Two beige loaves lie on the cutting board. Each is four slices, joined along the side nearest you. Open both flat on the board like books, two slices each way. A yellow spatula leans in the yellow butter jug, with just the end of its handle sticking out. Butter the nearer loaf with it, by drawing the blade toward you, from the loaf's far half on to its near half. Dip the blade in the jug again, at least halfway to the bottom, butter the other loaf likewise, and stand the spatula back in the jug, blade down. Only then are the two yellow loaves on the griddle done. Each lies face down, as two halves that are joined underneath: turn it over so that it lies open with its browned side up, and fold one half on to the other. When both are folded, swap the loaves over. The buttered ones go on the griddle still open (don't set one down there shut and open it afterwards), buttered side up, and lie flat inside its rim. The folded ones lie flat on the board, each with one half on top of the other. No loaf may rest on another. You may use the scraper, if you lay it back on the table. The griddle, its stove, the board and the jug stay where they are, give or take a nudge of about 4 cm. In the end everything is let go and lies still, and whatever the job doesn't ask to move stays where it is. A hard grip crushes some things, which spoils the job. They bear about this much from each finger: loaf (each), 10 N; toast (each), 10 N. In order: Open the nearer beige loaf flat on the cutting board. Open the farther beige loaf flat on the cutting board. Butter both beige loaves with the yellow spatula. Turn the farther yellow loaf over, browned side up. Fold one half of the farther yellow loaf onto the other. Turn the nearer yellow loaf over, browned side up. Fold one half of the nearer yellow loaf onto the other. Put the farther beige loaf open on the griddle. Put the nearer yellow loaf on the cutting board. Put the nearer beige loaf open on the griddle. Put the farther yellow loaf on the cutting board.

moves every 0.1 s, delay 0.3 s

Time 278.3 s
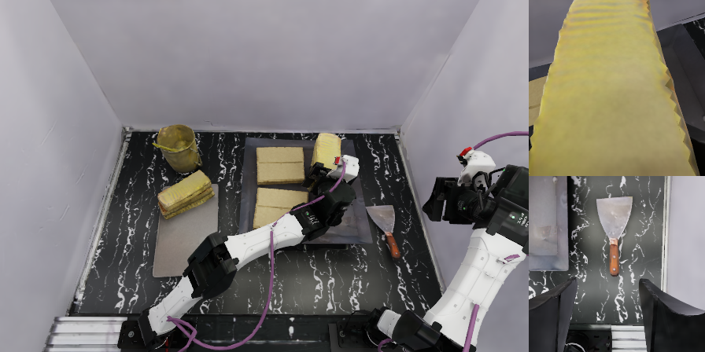C558 R612668338501571570600500498059 L548689377514514598596522484067

L469512484501512501500
L479513488501510502500
L479512489501511502500
L477513488501511502500
L470518484500513503500
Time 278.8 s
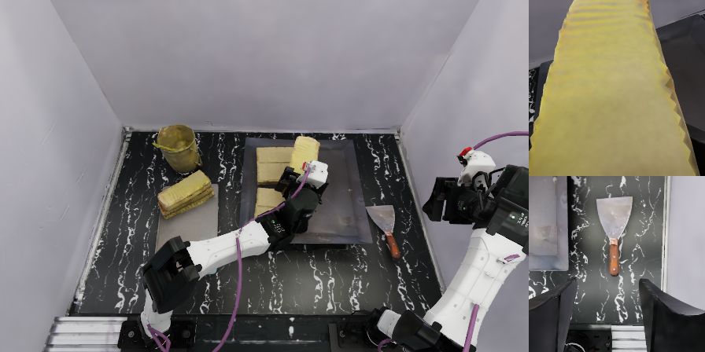C558 R612668338501571570600500498059 L529686371521512597595519477067

L477517488500511503500
L478513488500511502500
L479513487500512502500
L472520483499513504500
L479520486499511505500
